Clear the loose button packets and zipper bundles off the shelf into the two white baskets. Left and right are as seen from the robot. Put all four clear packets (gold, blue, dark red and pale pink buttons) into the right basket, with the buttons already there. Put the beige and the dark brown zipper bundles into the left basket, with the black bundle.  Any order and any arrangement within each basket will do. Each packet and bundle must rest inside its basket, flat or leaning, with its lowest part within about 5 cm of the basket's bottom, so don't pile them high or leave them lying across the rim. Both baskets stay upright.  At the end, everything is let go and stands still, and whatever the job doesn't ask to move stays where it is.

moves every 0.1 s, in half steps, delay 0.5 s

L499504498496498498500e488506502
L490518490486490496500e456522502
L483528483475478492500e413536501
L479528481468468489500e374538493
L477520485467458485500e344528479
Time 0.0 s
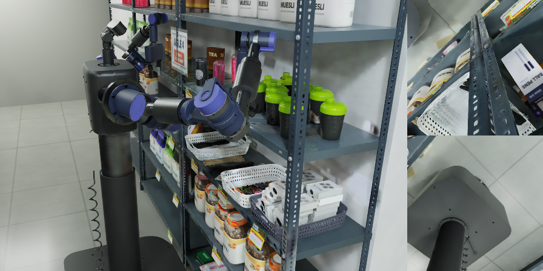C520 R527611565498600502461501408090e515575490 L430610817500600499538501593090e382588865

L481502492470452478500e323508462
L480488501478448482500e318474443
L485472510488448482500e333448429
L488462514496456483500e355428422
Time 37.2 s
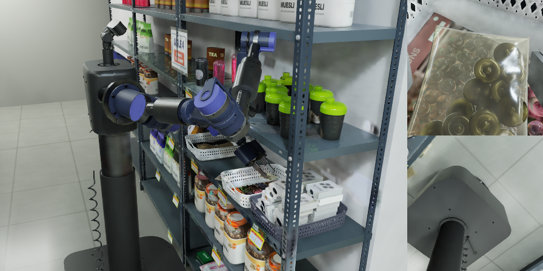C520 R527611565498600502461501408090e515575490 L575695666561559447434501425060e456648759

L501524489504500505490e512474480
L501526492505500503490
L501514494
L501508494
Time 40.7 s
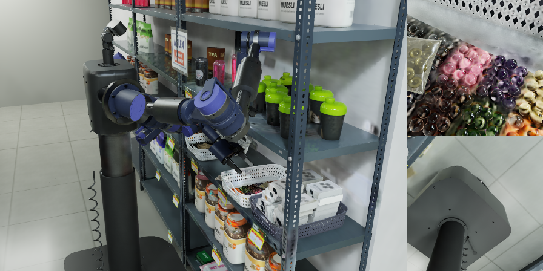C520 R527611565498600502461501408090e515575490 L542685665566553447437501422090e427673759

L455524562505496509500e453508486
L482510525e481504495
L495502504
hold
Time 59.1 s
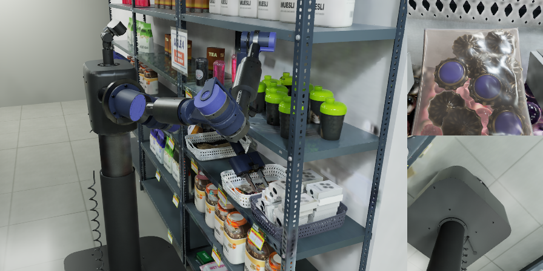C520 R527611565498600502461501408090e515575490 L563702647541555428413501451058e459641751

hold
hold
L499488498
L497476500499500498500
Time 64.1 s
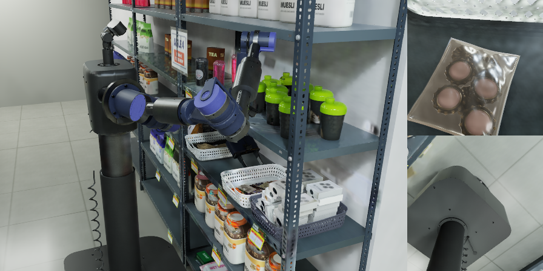C520 R527611565498600502461501408090e515575490 L563706709537555425410500456090e447660776

L503514495
L502508496
L500506497
L502504499
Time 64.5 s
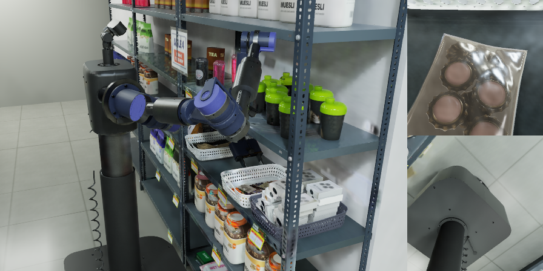C520 R527611565498600502461501408090e515575490 L565710707532558425408500461090e453653774

L500502500501500502460
L500502500501500502460
L499502498500502500460
L500502500500500500460
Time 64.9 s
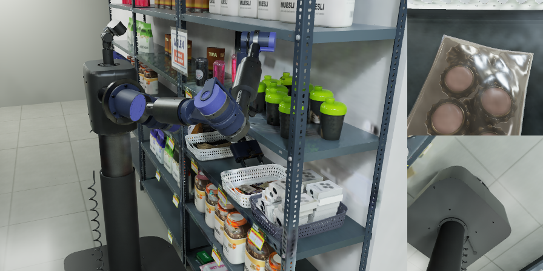C520 R527611565498600502461501408090e515575490 L566710706533558425408500460090e454652773

L498502501500500500460
L498502501502500499460
L500490497499500498490
L501478494493500498490
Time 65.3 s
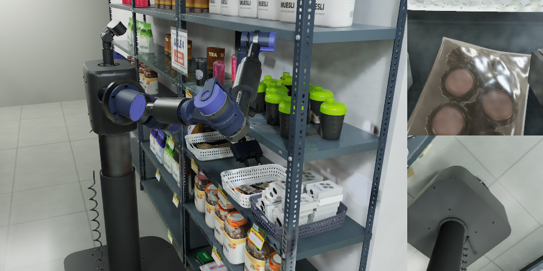C520 R527611565498600502461501408090e515575490 L567710706533558425408500460060e455651773

L495452494488492494490
L487432493487486493490e442558536
L475434494489480493490e428566538
L471440495491476495490
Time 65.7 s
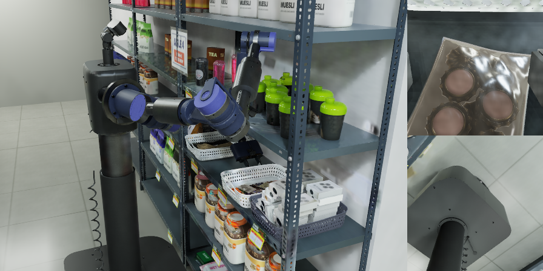C520 R527611565498600502461501408090e515575490 L567710705533558425408501460060e453653774

L469444497492474493490
L471440495492474493490
L480466498496486495490
L493494501
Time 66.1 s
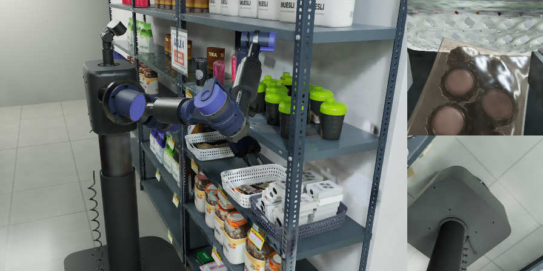C520 R527611565498600502461501408090e515575490 L564697704543549424413500451060e445661777

hold
hold
hold
L512500457e518490481
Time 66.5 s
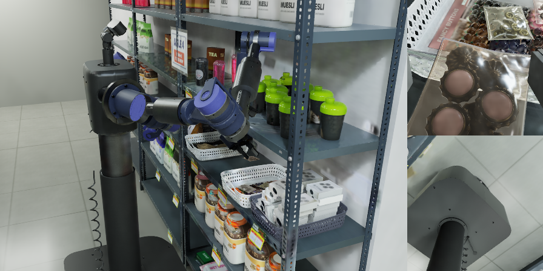C520 R527611565498600502461501408090e515575490 L559686702556543430422500437060e433670779

L534498367498500501490e550468441
L544488303e571448410
L531482334499502496490e557452421
L512488426e522478464
L503494485
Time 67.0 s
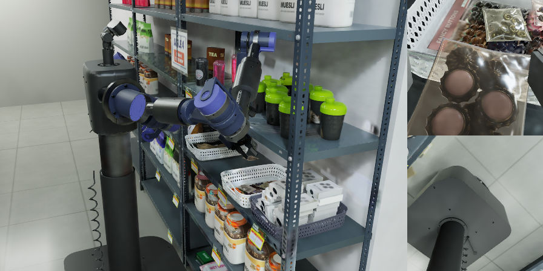C520 R527611565498600502461501408090e515575490 L560688701557544431422500437060e435669775

hold
hold
hold
L502514499507500505490
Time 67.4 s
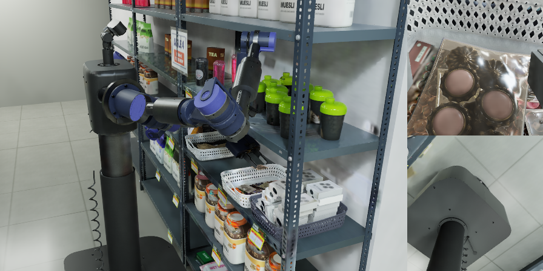C520 R527611565498600502461501408090e515575490 L566684670556542429422500438060e443663764

L503526497510500510490
L506528498513500510490
L505514496511500507490e526474510
L503516497511500507490e528472513
L504524499512500508490
L506528498513500510490
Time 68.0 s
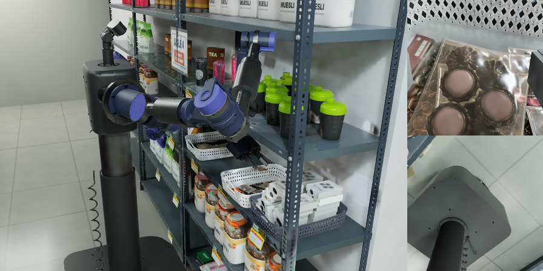C520 R527611565498600502461501408090e515575490 L567688671555547431422500437060e445661764

L503516497509500508490
L503516497507500505490e521474501
L503524497508502507490e523470500
L504526499511502507490
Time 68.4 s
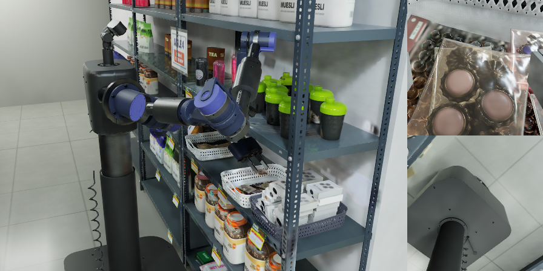C520 R527611565498600502461501408090e515575490 L568693670552556436422500437060e450656763

L503526497511500507490
L502520496507500505490
L503514497504500505490
L502512499e512482503
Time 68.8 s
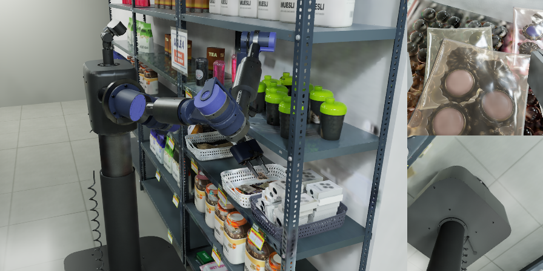C520 R527611565498600502461501408090e515575490 L568698669548563439422500438060e454651761

L500504497501500502522e510486510
L500502500502500499522
L500500500500500500516
hold
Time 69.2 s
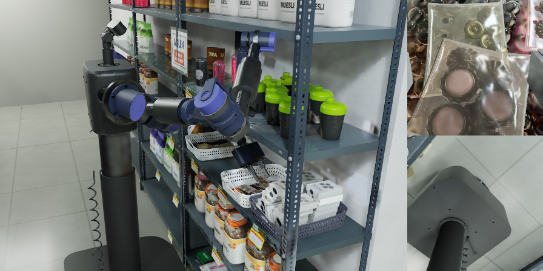C520 R527611565498600502461501408090e515575490 L569702670546568443422500437059e457647759

hold
hold
L496488501497500497500
L493476501495500494500
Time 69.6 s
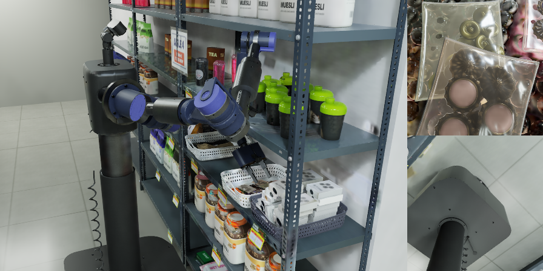C520 R527611565498600502461501408090e515575490 L569702669545569443422500438081e458645759

L473444501486498488500
L453416502479496483500
L434418507478494479505e440566582
L424426507479494481505e427570566
L418432507479494481506
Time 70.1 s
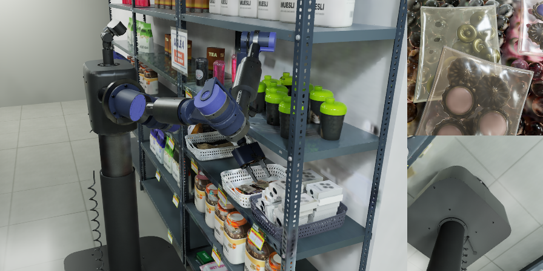C520 R527611565498600502461501408090e515575490 L568700668546567442422500438081e456648763

L418428504478490482505
L451464503488494489500
L484494503
L500502503
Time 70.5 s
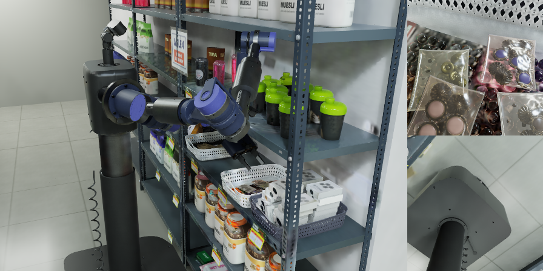C520 R527611565498600502461501408090e515575490 L555682669557550435424501435085e445660774

hold
hold
hold
hold
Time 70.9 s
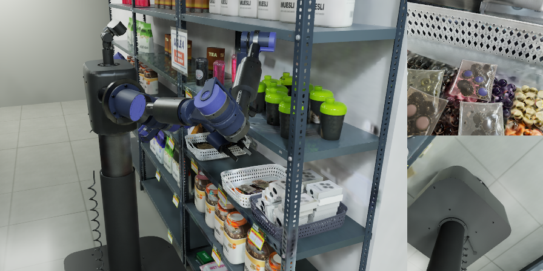C520 R527611565498600502461501408090e515575490 L545673669563538433427500432090e433670778

hold
hold
hold
hold
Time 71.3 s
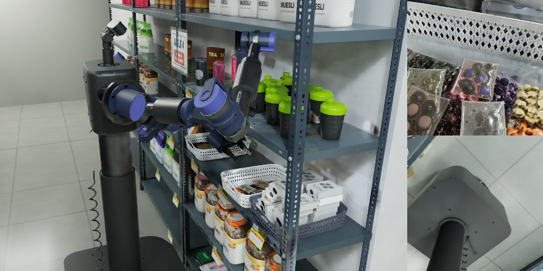C520 R527611565498600502461501408090e515575490 L545673669563538433427500432090e433670778

hold
hold
hold
hold
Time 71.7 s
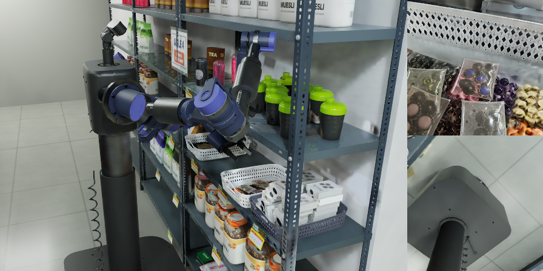C520 R527611565498600502461501408090e515575490 L545673669563538433427501432090e433670778

done
